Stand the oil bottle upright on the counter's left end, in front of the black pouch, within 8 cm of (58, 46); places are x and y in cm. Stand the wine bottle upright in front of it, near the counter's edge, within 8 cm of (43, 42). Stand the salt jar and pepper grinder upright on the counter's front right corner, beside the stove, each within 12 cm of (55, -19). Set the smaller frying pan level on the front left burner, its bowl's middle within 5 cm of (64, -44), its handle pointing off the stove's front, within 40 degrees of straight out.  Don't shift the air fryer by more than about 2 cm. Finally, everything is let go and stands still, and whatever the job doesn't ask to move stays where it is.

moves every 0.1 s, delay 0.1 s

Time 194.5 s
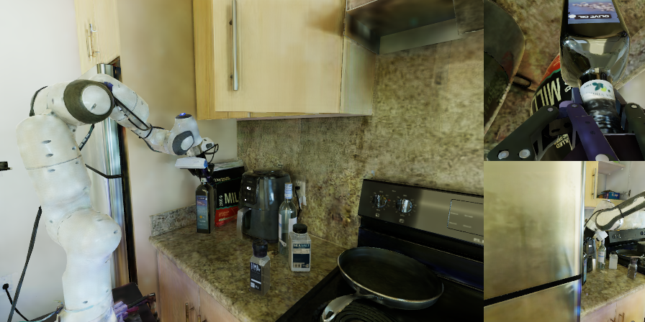C508 R454566539515588545404502528032e393485406

R471498535500490503490
R471498536500490503490
R472498534500490503490
R473500533500491503490
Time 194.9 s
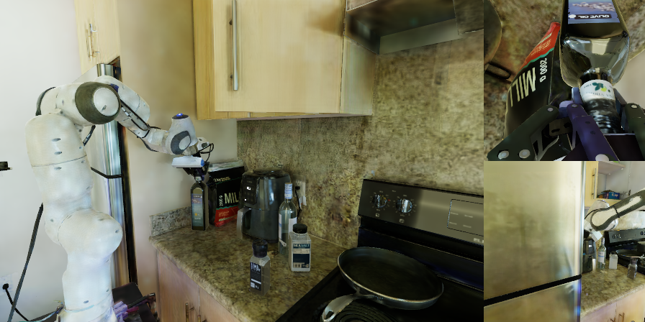C508 R445566548512588546402502520032e395486410

R476502529500491503490
R483502522499493503490
R489507516500495502490
R493510511500496502490
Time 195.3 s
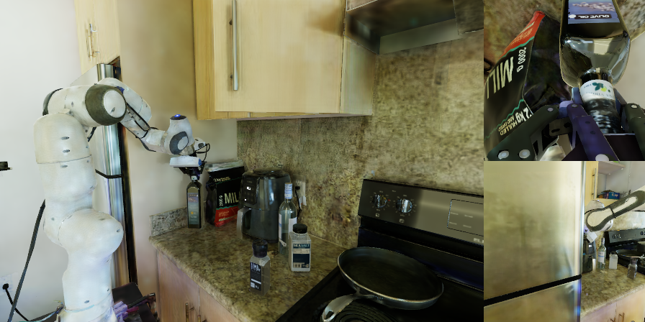C508 R439567554508588547401502514032e396486414

R495512509500497502490
R496509508500497502490
R496509507500497502490
R496508506501497502490
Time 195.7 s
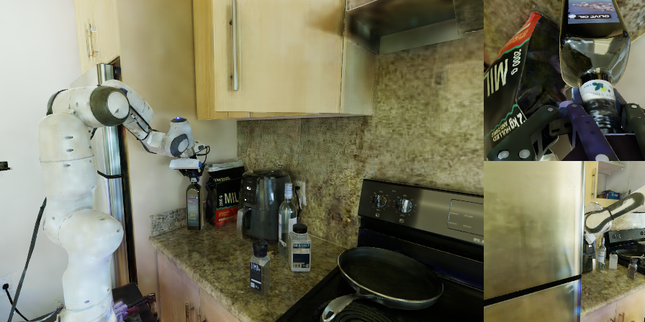C508 R438570555508588546401502513032e397487416

R496508505501498502490
R496509505
R495510504
R495508503
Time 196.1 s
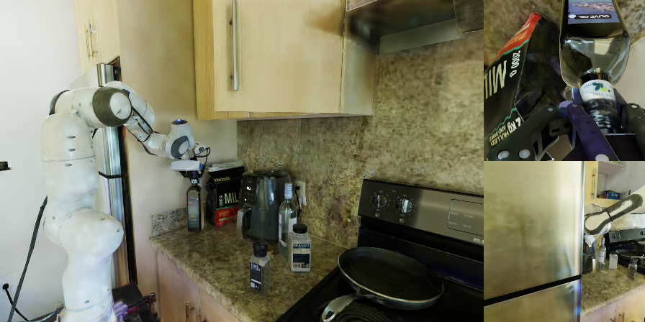C508 R439573556507588546401502513032e398487417

R495506502
R495503502
R495502502
R495502502
